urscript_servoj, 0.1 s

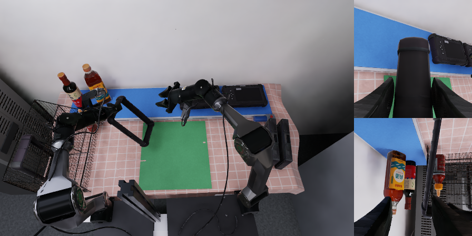R joints 25 106 -89 54 47 102, 385 39 244, 26 79 -55, -96 27 -6, 40. L joints 13 72 -54 -59 51 37, 341 224 261, 64 -49 -60, -14 -84 53, 38. Camera -140 -20 965, 51 -1 -86, -5 -100 -2
servoj([0.4406, 1.8477, -1.5487, 0.9368, 0.8150, 1.7803]) # right
rq_move(153) # right
servoj([0.2324, 1.2618, -0.9442, -1.0326, 0.8902, 0.6490]) # left
rq_move(157) # left

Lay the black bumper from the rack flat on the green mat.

servoj([0.4489, 1.8704, -1.5800, 0.9732, 0.8990, 1.8175]) # right
servoj([0.2346, 1.2519, -0.9512, -1.0421, 0.8890, 0.6562]) # left
rq_move(255) # left
